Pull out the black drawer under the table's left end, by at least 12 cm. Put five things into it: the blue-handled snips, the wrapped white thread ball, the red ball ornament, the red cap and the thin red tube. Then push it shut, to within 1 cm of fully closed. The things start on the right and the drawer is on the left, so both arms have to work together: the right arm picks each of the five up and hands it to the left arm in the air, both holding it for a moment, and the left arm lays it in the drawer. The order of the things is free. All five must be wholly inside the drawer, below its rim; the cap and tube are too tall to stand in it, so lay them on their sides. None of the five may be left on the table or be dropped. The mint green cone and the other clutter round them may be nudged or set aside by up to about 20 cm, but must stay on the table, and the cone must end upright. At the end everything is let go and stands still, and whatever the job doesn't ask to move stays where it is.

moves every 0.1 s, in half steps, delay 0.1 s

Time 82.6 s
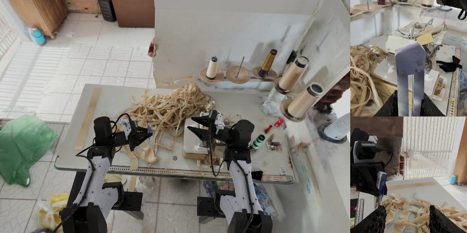C559 R521668344409492541542498591040 L474691345593516532534491406018

R569532513485530503500 L434572474468468529490
R569532511485530503500 L434568470467470526490
R569532511485528503500 L435566466467472526490
R571530511485528505500 L434560463469474527490
R572530509487528506500 L436556462469478527490
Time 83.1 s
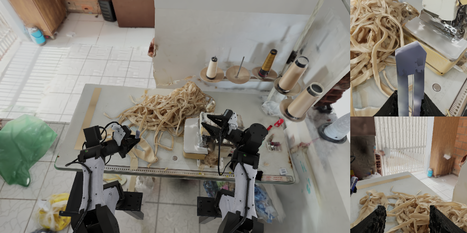C559 R533669347419493558558501581040 L460702344579537549557485419018

R570526509487528504500 L434554461467480524490
R570528507487526506500 L436550460467482522490
R570528507487526506500 L437550458466482520490
R570522507489526504500 L437546456466484518490
R570524509489524504500 L437540454468484519490
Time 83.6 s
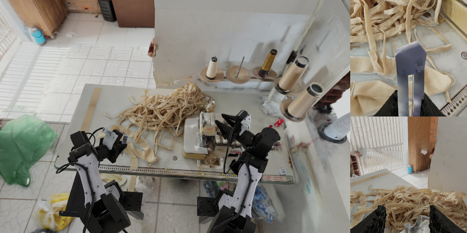C559 R549671350433495574574504567040 L442713341558561554575486435018

R574522509491524504500 L437538454470486517490
R574520509493524505500 L442536451471488515490
R574518507493522503500 L442534451471488513490
R572516505496520501500 L444532449472488511490
R572516505496520501500 L444532449472488511490
